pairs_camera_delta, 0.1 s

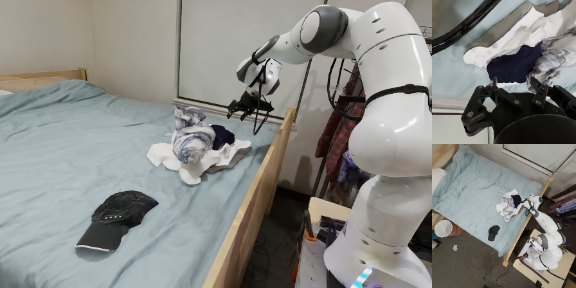R 96 -130 1169, -48 66 57, -79 -5 -60, 88. Camera 661, 9 -91 -41

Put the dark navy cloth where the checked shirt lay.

position x=-3 y=-3 z=+4 rotation rx=+1.1 ry=+0.5 rz=+0.7
